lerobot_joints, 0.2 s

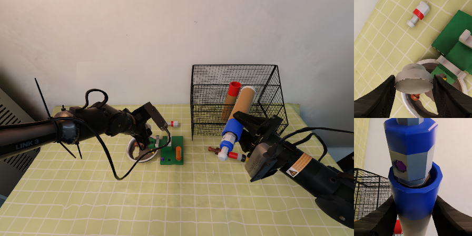R joints 20 61 -14 -20 -46 -78, 273 -122 262, 81 59 0, 0 0 100, 40. L joints -26 92 -53 9 21 23, 367 154 125, 54 -12 -83, -71 -60 -38, 43. Camera 20 22 548, 69 2 -73, 1 -100 -2
{"right_j1.pos": 20.0, "right_j2.pos": 61.3, "right_j3.pos": -14.3, "right_j4.pos": -20.0, "right_j5.pos": -45.6, "right_j6.pos": -77.5, "right_grip.pos": 40, "left_j1.pos": -26.0, "left_j2.pos": 92.2, "left_j3.pos": -53.4, "left_j4.pos": 9.2, "left_j5.pos": 21.3, "left_j6.pos": 22.9, "left_grip.pos": 43}

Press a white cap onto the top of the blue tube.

{"right_j1.pos": 20.0, "right_j2.pos": 61.3, "right_j3.pos": -14.3, "right_j4.pos": -20.0, "right_j5.pos": -45.6, "right_j6.pos": -77.5, "right_grip.pos": 0, "left_j1.pos": -35.0, "left_j2.pos": 82.2, "left_j3.pos": -39.6, "left_j4.pos": -7.7, "left_j5.pos": 5.2, "left_j6.pos": 12.6, "left_grip.pos": 0}
